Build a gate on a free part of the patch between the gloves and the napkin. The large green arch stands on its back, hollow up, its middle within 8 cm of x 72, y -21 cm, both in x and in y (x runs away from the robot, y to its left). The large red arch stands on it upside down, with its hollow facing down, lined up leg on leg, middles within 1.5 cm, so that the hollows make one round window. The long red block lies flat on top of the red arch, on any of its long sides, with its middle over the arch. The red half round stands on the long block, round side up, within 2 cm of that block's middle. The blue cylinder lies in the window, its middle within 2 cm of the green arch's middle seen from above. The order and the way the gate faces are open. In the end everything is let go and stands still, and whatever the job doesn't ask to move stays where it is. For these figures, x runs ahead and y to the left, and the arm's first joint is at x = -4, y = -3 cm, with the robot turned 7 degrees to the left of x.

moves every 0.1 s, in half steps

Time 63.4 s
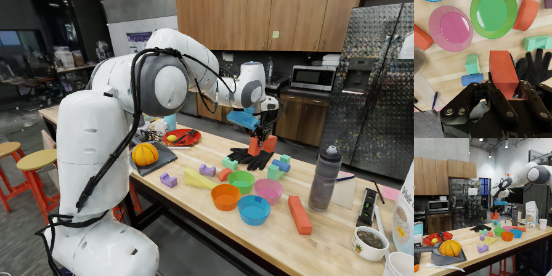C527 R551615444514598513440498580035e465526346

R570514487513482477490
R572512492516482476490
R576514494516482476490
R557510496513484482490
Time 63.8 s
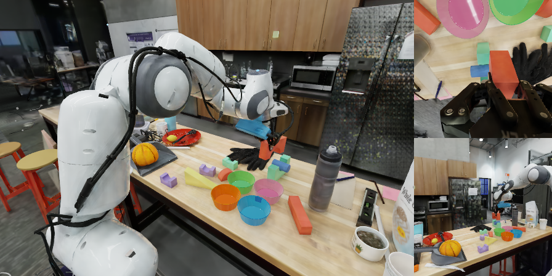C527 R561618441523595520436499577035e467526345

R550514502511486485490
R543514507510486487490
R541514511510486487490
R539514512509488486490
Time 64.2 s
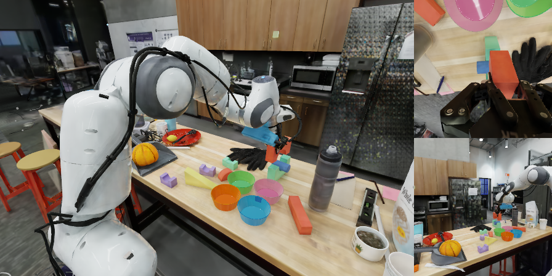C527 R568621439527593525434499575035e469527345

R529510514507488490490
R519510516504490491490
R514510518503490493490
R511512519503490493490
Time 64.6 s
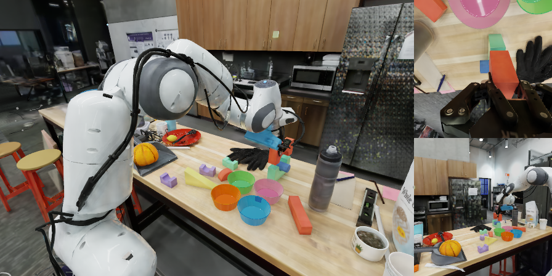C527 R571623438528592527433499574035e470528346

R511516519503492493490
R511516519505492494490
R511514519504492495490
R509506518503492495490
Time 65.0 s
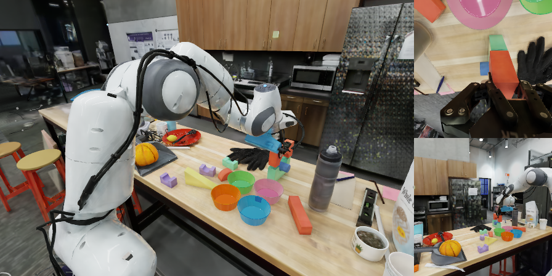C527 R571626438529592527433499574035e471528347

R509500518503492495490
R507496519503490493490
R507496519503490493490
R507496519503492495490
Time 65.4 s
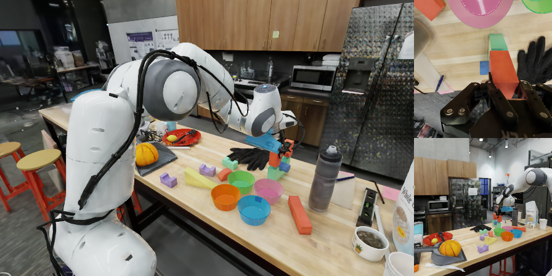C527 R572626439529591528432499573035e471529347

R507498514502494496490
R506498510
R506498507
R505498504
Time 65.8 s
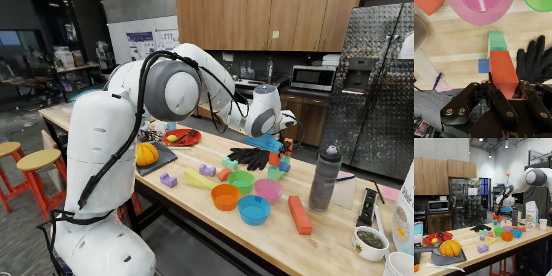C527 R572626440530591529430500571035e472529347

R505498504
R503498504
R503500504
hold
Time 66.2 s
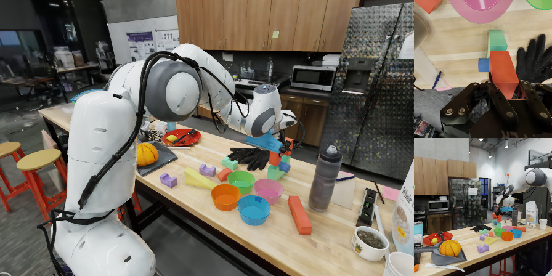C527 R572626441530591530430500571035e472529347

hold
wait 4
R500512500
R502524501
R501532503
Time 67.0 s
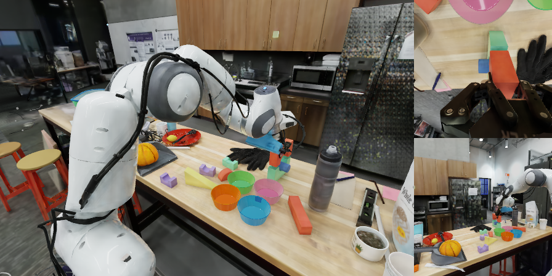C527 R572627441530591529430500571035e472529348

R503534504
R504524506
R505512504
R502510501501500498523
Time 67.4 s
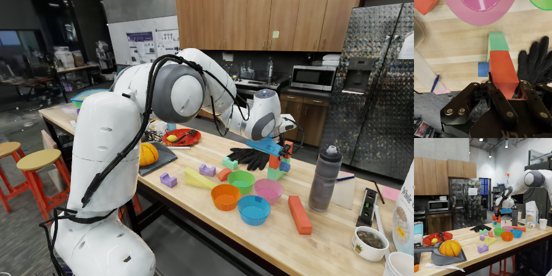C527 R573630441530591529430500572035e473531349

R500510500501500498523
R500510500501500498523
R500508500501500498516
R500484500500500500508
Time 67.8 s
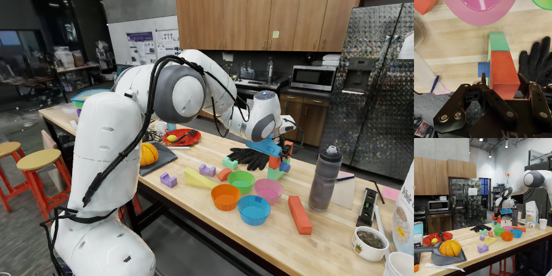C527 R573631441530591529430500572058e473531350

R499462497
R491434487500496500500
R482412474499492502500
R464416445496486505500
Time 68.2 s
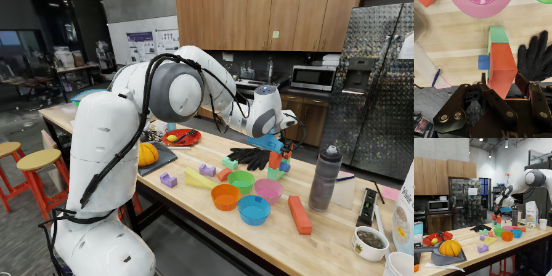C527 R574626442531590531429500571058e473530348

R449428425494480508500
R449454429494484508500
R441482419494482508505
R436502412492478507505
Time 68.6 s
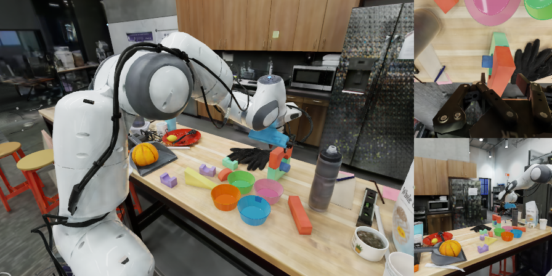C527 R571617433527591532423501564061e468525340

R429512402491474509500
R440508421494480508500
R446508417494478508500
R449512412494474508500
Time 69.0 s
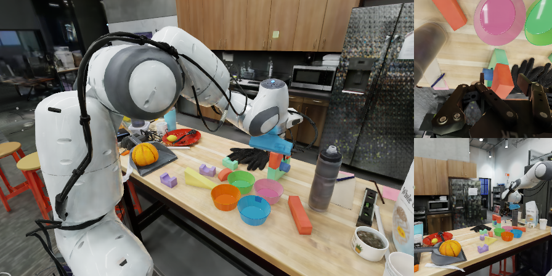C527 R566620423522592531417501555063e465522334

R452516400494472508500
R458512416495478506500
R470512415495478506500
R478514410495474506500
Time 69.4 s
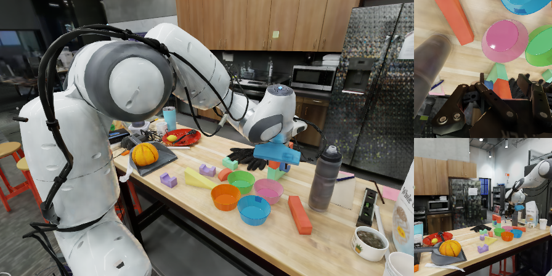C527 R564623413518593531411501546063e463520330

R487516401492470507500
R488512419495478506500
R497510421495478506500
R506512423495476506500
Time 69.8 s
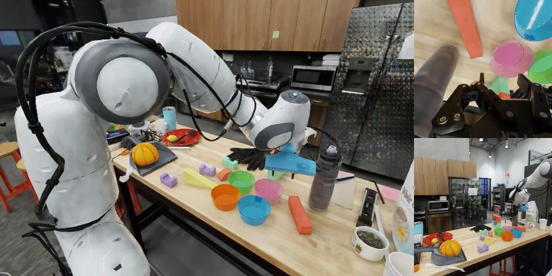C527 R566626400512595529406502534063e463520327

R516514415495472506500
R514512434497478505500
R523516438496480505500
R532522442495478506500
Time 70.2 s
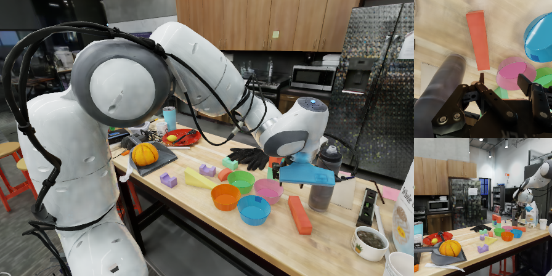C527 R569629389509595528403502523063e465520326

R538526443495478506500
R535520455495482506500
R531522464496486505500
R524522474497488505500
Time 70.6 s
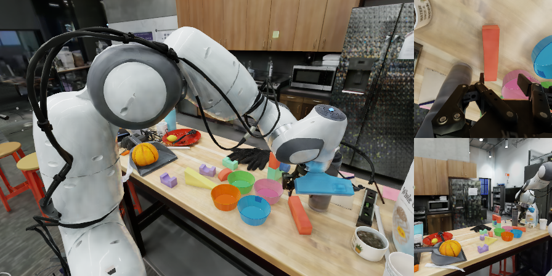C527 R575633382506596527401502515063e469522328

R519522478497490505500
R517520479497490505500
R512512484500494504500
R507510490500496504500
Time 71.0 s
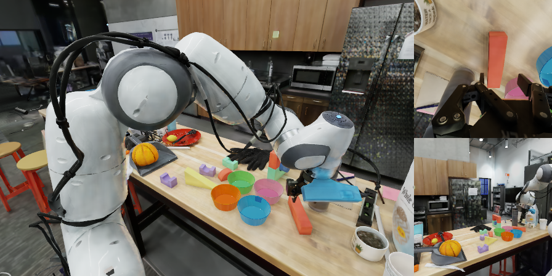C527 R577637380504597526401502511063e473523330

R503510493
R500510496
R500512496
R502514496
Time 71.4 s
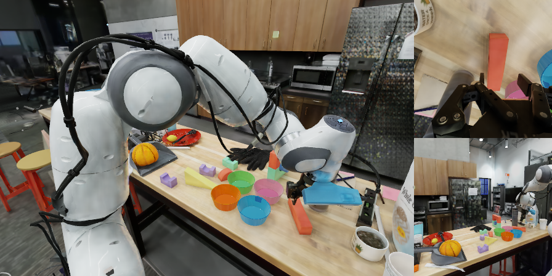C527 R577639379503597526401501510063e474524331

R503510495
R504506495
R504500495
R506496496
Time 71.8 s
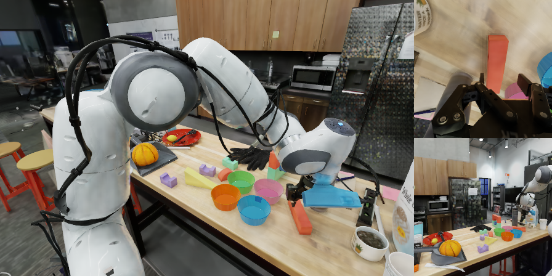C527 R577641379502597526401500510063e475525331

R505494498
R505494498
R504496497
R502498496
hold
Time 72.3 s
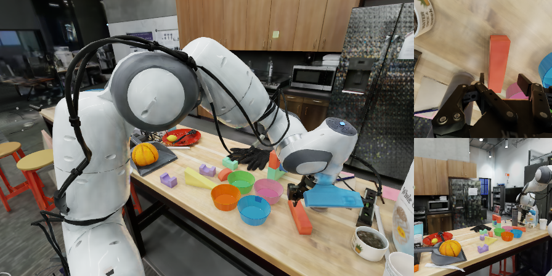C527 R578640379503597526401500510063e475525331

hold
hold
R496500503
R496500503
R496500503
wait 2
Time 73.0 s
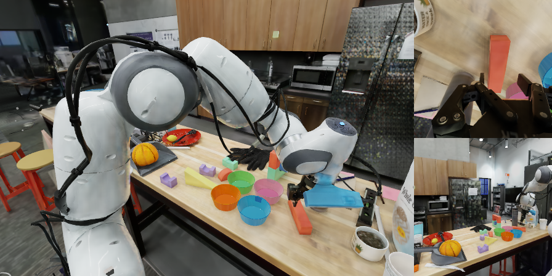C527 R578641379503597526401500510063e475525331

hold
hold
hold
R500514500
R499528502
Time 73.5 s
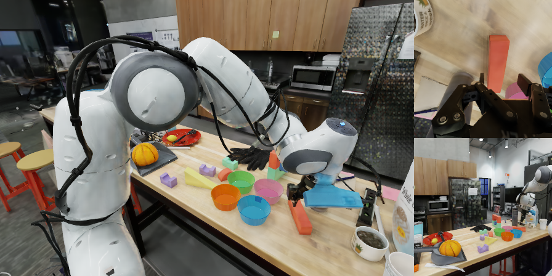C527 R577641379502597526401500510063e475525331

R499554502
R501576503500498500500
R504584502
R506584501
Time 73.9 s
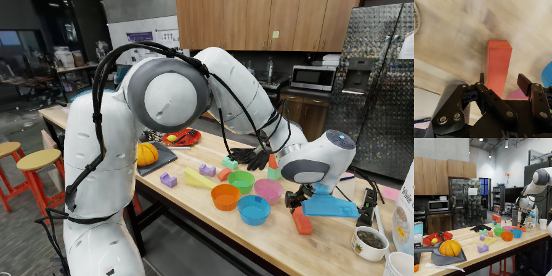C527 R576649379499596526400497509063e478527334

R506568501498500495500
R506552501499500493500
R508530502501500494460
R506514501501500494460
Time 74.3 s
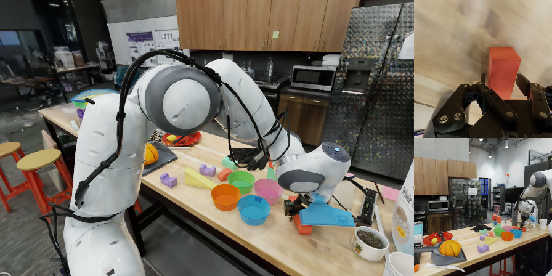C527 R576658379499597525400497509060e482530338

R507504499501500494460
R507500499501500494460
R507478499501500494460
R507458499503502495464
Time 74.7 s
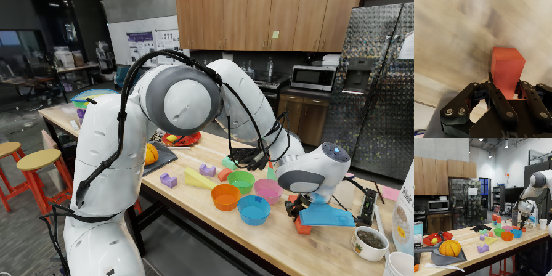C527 R577658379500597526400498509036e482530337

R504416497502500496464
R500378496502502496464
R489348499
R483334503499508502490
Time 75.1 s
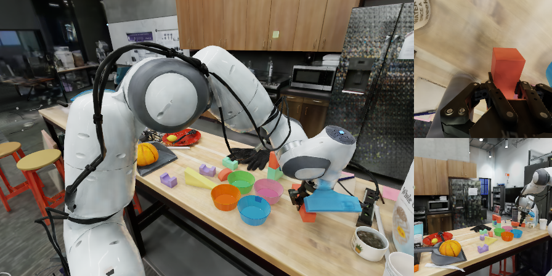C527 R579646381503596527400501508035e478527334

R472344522496514503490
R464360538496520503490
R459400558496524503490
R459432569495526502490
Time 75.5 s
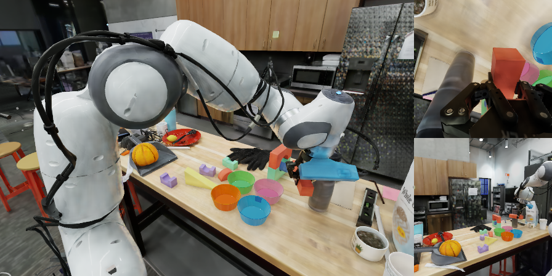C527 R577624387505596528401500515035e469522328

R460456570494528504490
R468472573494530504490
R475478577495532502490
R480480579496532500490
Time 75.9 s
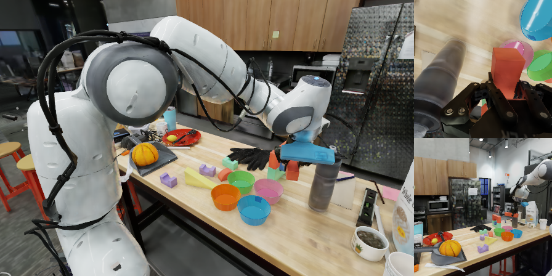C527 R571617401506596527404498529035e466521330

R489486561495526497490
R500488564495526497490
R509488570495530496490
R513488584495534496490
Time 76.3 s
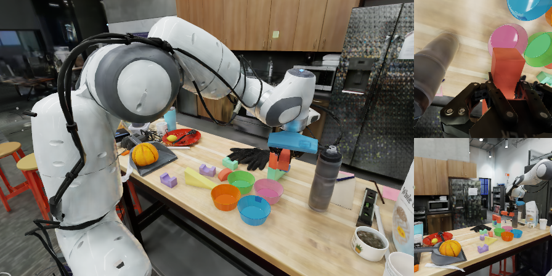C527 R568615412509596525409497541035e466522332

R513492570495526496490
R520492574495526496490
R528492577495530496490
R532488586495532496490
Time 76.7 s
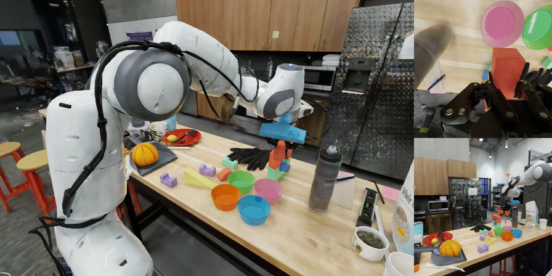C527 R570613424512596524415498552035e469524338

R527492570496526498490
R527494573496526498490
R530496567494526499490
R531494566494526499490
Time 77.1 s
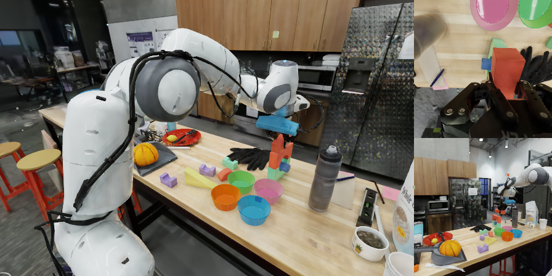C527 R573611435515596523421498561035e472528344

R525496554494522499490
R523502544494520499490
R522504537494518499490
R521506530494516499490
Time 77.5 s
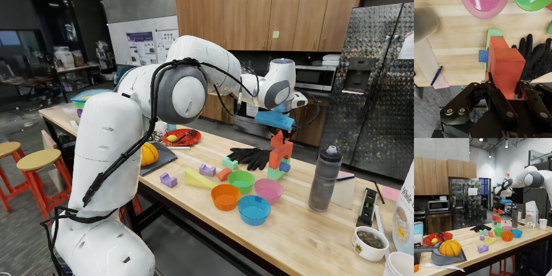C527 R575611442517596522426497567035e475532350

R518506526494514499490
R515504516494512499490
R510508507494510499490
R508512502492508498490
